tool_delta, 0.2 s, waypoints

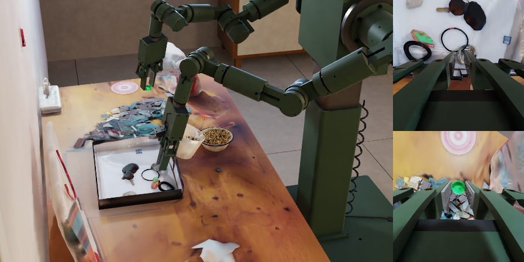R -180 1027 2051, -17 95 27, 77 -5 64, 28. L -105 1069 1595, -25 97 5, -29 -13 95, 18. Camera 1106, 0 51 86, 100 0 0

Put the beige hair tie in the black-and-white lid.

R452466482510497490492 L501491463502497500502
